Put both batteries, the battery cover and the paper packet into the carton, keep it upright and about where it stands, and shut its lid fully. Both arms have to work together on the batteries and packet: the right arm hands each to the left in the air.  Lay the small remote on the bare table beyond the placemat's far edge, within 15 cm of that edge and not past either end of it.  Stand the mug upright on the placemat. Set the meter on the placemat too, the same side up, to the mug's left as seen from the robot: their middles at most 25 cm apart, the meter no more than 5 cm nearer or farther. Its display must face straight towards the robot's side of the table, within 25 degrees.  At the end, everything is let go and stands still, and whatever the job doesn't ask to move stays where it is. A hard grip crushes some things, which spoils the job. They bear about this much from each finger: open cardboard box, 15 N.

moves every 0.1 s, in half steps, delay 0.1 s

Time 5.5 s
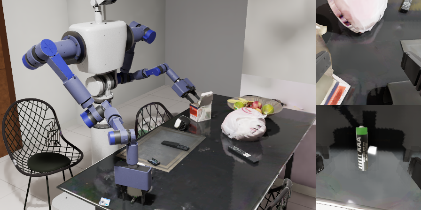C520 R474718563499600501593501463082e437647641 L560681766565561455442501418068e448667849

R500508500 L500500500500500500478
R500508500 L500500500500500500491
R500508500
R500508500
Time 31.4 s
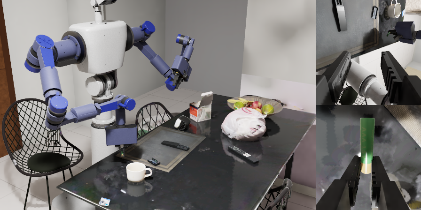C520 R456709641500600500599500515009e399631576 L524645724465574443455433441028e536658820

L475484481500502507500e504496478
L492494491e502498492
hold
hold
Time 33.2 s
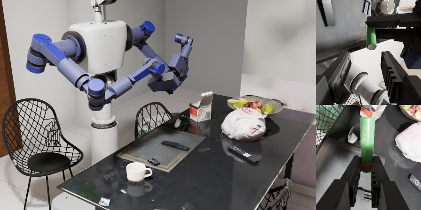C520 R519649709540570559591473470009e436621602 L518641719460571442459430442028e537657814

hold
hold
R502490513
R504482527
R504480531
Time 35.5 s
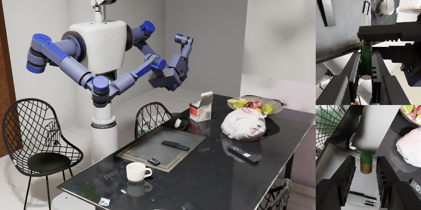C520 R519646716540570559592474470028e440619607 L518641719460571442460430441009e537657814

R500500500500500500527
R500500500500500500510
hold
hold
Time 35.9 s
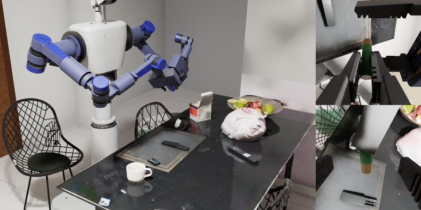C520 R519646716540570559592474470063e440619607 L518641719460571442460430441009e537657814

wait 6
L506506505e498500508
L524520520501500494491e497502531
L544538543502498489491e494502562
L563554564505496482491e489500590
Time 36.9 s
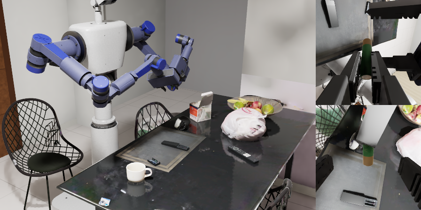C520 R519646716540570559592474470063e440619607 L521644722462572442457431442009e537657820

L576566586507498476491e485492612
L583572608510500472491e477482630
L585574628515502468491e472470640
L583568642518506466491e468454641
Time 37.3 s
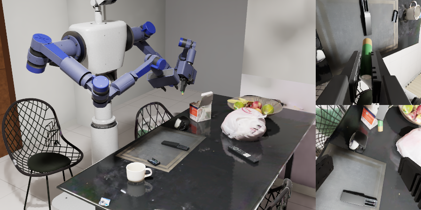C520 R519646716540570559592474470063e440619607 L537658742477581447444444439009e533653844

L577558651522512465491e467440636
L569546654528514466491e468426626
L561530650529518468491e469418614
L553516641529520471491e470414598
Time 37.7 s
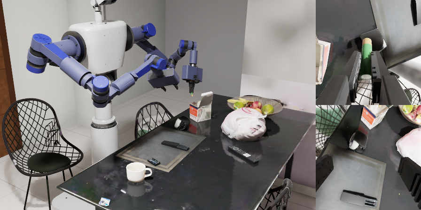C520 R519646716540570559592474470063e440619607 L553669773495593463426472439009e527641871

L544506620526520475491e473418581
L533500598523518480491e480428560
L522496572517514486491e485446542
L512498543512508492491e493466522
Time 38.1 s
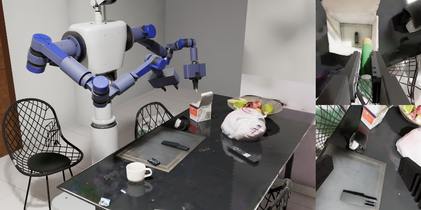C520 R519646716540570559592474470063e440619607 L562670797508598479414496449009e522625887

L506498515e500488507
hold
hold
hold
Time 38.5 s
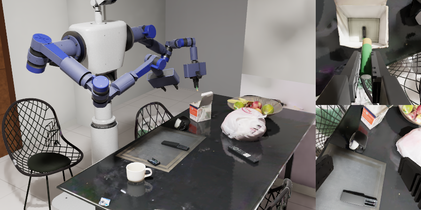C520 R519646716540570559592474470063e440619607 L563670801510598482413500450009e521622889

hold
L508522494e499510496
L523576480498498501491e495538482
L530634465497496502491e487564467
L520668462e482574459
L505660468503502501491e478568461
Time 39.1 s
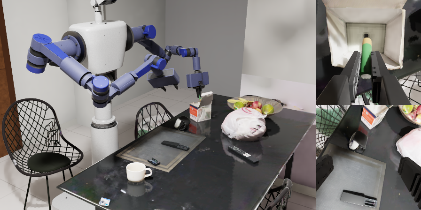C520 R519646716540570559592474470063e440619607 L569690796510598481414499449009e520630885

L493608478503504501491e485546471
L493540490e492516491
L499508498
hold
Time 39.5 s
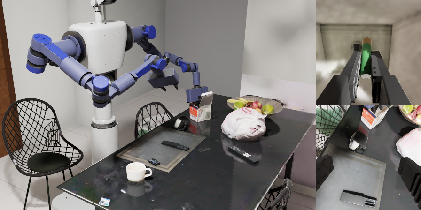C520 R519646716540570559592474470063e440619607 L568708791509598482413499451009e517639880

hold
hold
L500500500500500500515
L500500500500500500515
L500500500500500500509
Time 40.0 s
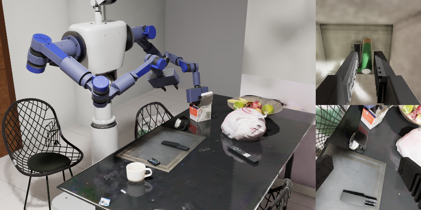C520 R519646716540570559592474470063e440619607 L568708791509598482413499451019e517639880

hold
hold
hold
L494452509
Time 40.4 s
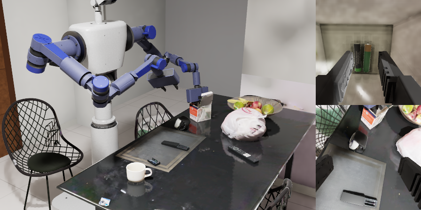C520 R519646716540570559592474470063e440619607 L568708791509598482413499450023e517638880

L489406520
L490392521500500500506
L489392522500500500506
L489394522
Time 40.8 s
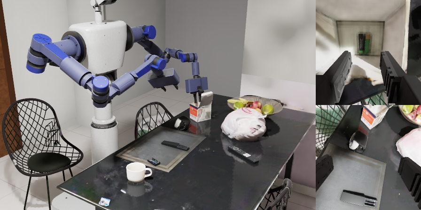C520 R519646716540570559592474470063e440619607 L566690795509598482413499450028e519632884

L490394521
L495440511
L499484503
L498500501
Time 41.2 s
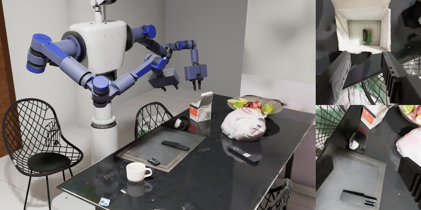C520 R519646716540570559592474470063e440619607 L565673799510598482413500451029e521625888

L500500500
hold
hold
R502500496e500502500
R509500484498500497500e494510499
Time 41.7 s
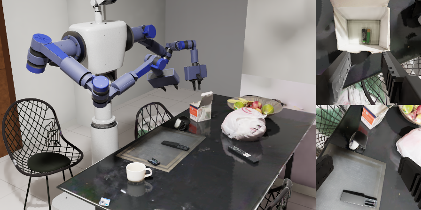C520 R519646716540570559592473470063e440620607 L564673799510598482413500451029e521625888

R518502466495500493500e488520496
R526504446495500493500e481532494
R531510425493502493500e473542492
R534518404490504490500e466550492
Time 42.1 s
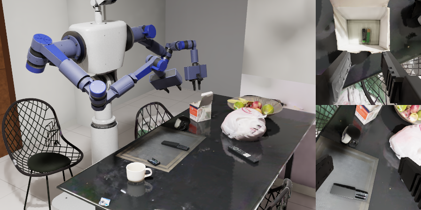C520 R524646707543570556590467472063e437624606 L564673799510598482413500451029e521625888

R533528385489504491500e457556491
R527542365484504494500e453558491
R518556345481504496500e447562493
R504570328479506497500e438564491
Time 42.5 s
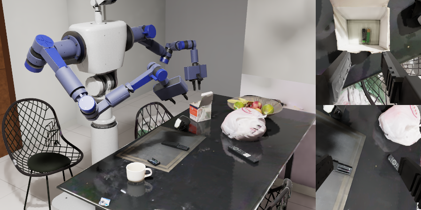C520 R531653680549573547587458475063e427636604 L564673799510598482413500451029e521625888

R484586314477506501500e431562491
R462598306474506508500e429560493
R439606302473506514500e426556495
R414612304474504518500e423552497
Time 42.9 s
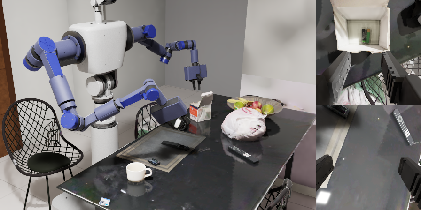C520 R528669644550581532587455480063e415648602 L564673799510598482413500451029e521625888

R391612308476502521500e420548497
R369610318478500525500e417542496
R353600334479500526500e418536498
R342588351481500530500e422530500
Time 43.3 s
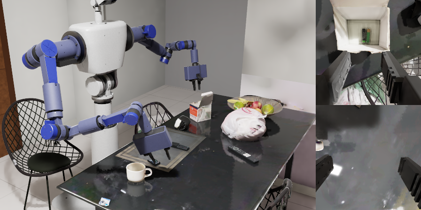C520 R501696598534593514594467489063e397659601 L564673799510598482413500451029e521625888

R340576369484498530500e430524500
R347562389488498528500e434518499
R356548407491498526500e441514499
R373536427493498522500e448510499
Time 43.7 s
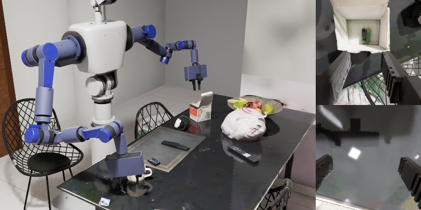C520 R467711571513599503599487494063e382664601 L564673799510598482413500451029e521625888

R397524445495498518500e460506498
R424516463499498513500e473504499
R458508481500500507500e486502500
R485502493e494500499
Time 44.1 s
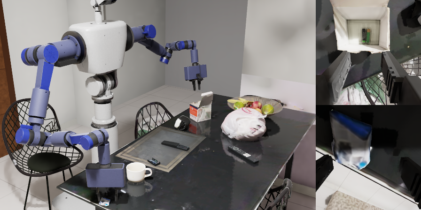C520 R448716560501600500600499496063e374665601 L564673799510598482413500451029e521625888

hold
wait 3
R498502501
R496504505
R496506505500502500500
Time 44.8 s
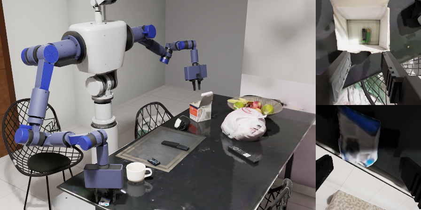C520 R446716559500600500600500496063e373665601 L564673799510598482413500451029e521625888

R496506505
R496506505
R495506506500502500500
R495506506
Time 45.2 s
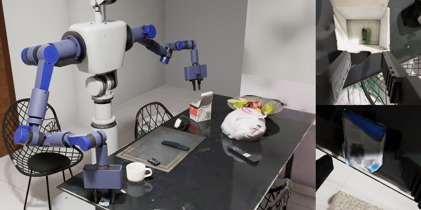C520 R445717560500600500600500495063e372666602 L564673799510598482413500451029e521625888

R496506505
R497504502
R498506501
R500508500
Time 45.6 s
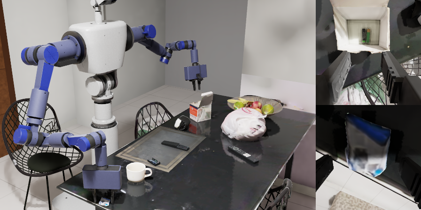C520 R444718561500600500600500494063e371666603 L564673799510598482413500451029e521625888

R500508500
R498510501
R498510501
R500506500
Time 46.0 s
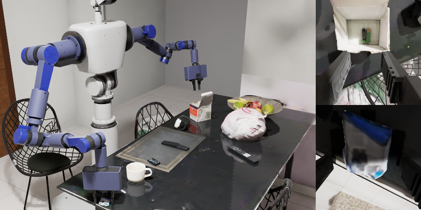C520 R444719561500600500600500494063e371667603 L564673799510598482413500451029e521625888

R501504502
R500506500
R500508500
R500508500
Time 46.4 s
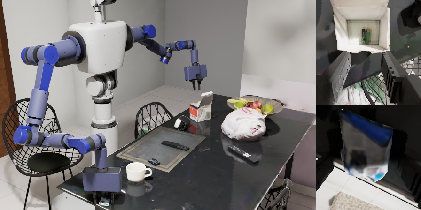C520 R444721561500600500600500494063e371667603 L564673799510598482413500451029e521625888

R498508501
R500500500
R500500500
R498502501
R498498501
R498498501
hold
R500500500
R500498500
R500498500500500500495
R500500500500500500495
R500500500500500500491
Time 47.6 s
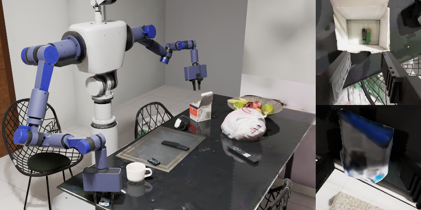C520 R444721561500600500600500494060e371667603 L564673799510598482413500451029e521625888

R500500500500500500491
R500500500500500500491
R500500500500500500491
R500500500500500500491
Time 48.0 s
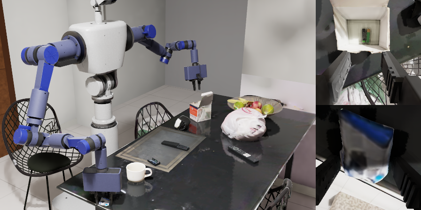C520 R444721561500600500600500494048e371667603 L564673799510598482413500451029e521625888

R500500500500500500491
R500500500500500500491
R500500500500500500495
R500500500500500500495
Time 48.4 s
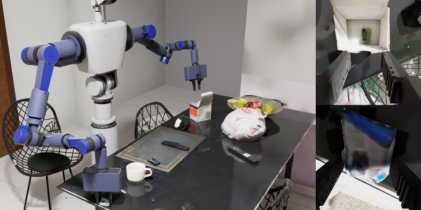C520 R444721561500600500600500494044e371667603 L564673799510598482413500451029e521625888

R500500500500500500495
R500500500500500500505
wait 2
R509468513
R517438525
R518432529
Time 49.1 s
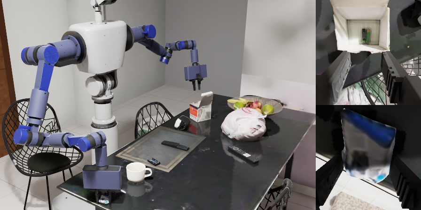C520 R444717563499600500600501494044e371667603 L564673799510598482413500451029e521625888

R521428527
R513460515
R504492502
hold
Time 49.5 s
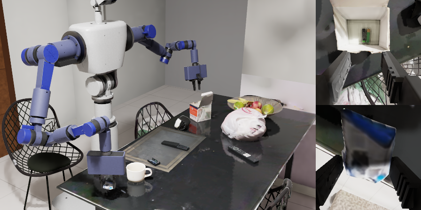C520 R448705567500600500600500494044e376665602 L564673799510598482413500451029e521625887

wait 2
L496502491498498501500e501508494
L489502466492492506500e506526481
L478502433483484514500e512548460
L468498401477480520500e519568439
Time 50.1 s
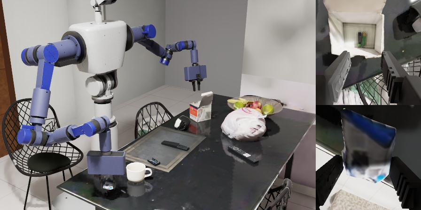C520 R448705567500600500600500494044e376665602 L563673796509598480415497448029e522627886

L459488373471478525500e524578418
L448474354470478530500e528582399
L436460343470482535500e535578377
L429442336472486536500e537568363
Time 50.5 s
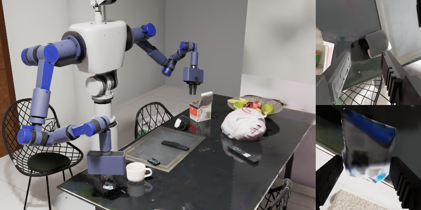C520 R448705567500600500600500494044e376665602 L552670766493591459431465436029e527645865

L419428340477490537500e538554353
L414418353483494536500e535538350
L415416372485498532500e528522357
L418420394489502527500e520510373
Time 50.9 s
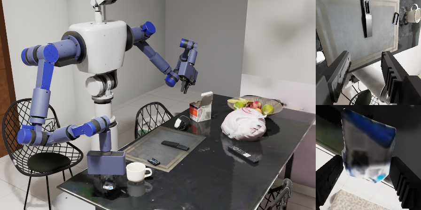C520 R448705567500600500600500494044e376665602 L535655733473579444451439438029e535655836

L425430418493504522500e516502392
L443444442496504515500e511496417
L467468469498502508500e506496452
L488488489e502498482
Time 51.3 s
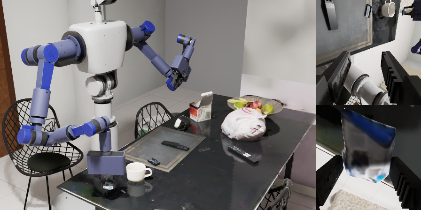C520 R448705567500600500600500494044e376665602 L521642718460571442460430442029e538656815

hold
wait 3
R505498504e503500501
R522496511499502496500e507498500
R546492522500504490500e514498500
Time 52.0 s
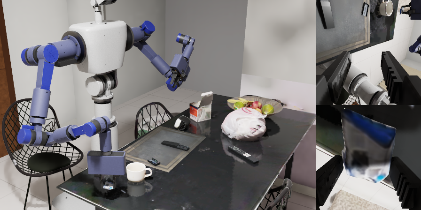C520 R449706568500600500600500494044e377665602 L520641717460571442460429442029e538656813

R565488535504504488500e524494500
R586480548504504485500e533492499
R602472561505506479500e538490498
R614464575509508477500e542488498
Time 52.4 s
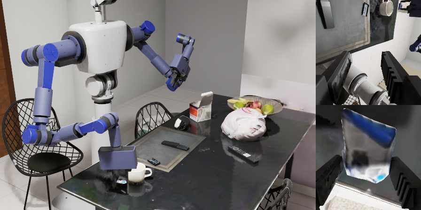C520 R462704575508600502599492490044e381664602 L520641717460571442460429442029e538656813

R619458588510508476500e549484498
R623448602513508477500e552480498
R623440617516508477500e558476497
R618432630519508478500e558472497
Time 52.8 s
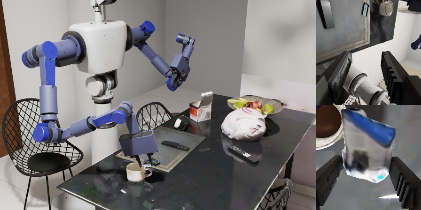C520 R491693598529595510594474479044e392660601 L520641717460571442460429442029e538656813

R607428642521506478500e559470498
R596422650525506480500e559466498
R581422658528506484500e559462498
R565424662528504488500e559458498
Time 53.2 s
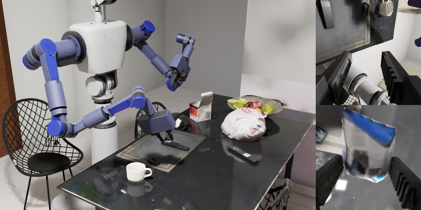C520 R514677629544586524587465467043e405654601 L520641717460571442460429442029e538656813

R546428660527504494500e559456498
R530436657528504498500e555454499
R516442651527504501500e552452498
R502450641525504505500e548452499
